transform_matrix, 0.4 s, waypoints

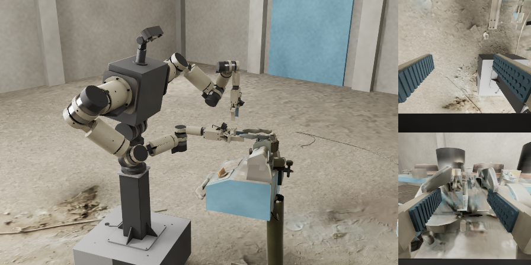R 578 -81 999, 100 1 0, 1 -100 0, 62. L 384 448 900, 0 0 -100, 1 -100 0, 76. Camera 983 -1730 1634, -33 88 -34, 94 35 0
right matrix: -0.002 0.005 1.000 0.578 0.001 -1.000 0.005 -0.081 1.000 0.001 0.002 0.999; gripper: 0.062
left matrix: 1.000 0.010 0.000 0.384 0.010 -1.000 -0.005 0.448 -0.001 0.005 -1.000 0.900; gripper: 0.076

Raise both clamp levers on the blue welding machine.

right matrix: -0.005 0.006 1.000 0.586 -0.001 -1.000 0.006 -0.080 1.000 -0.001 0.005 1.054; gripper: 0.061
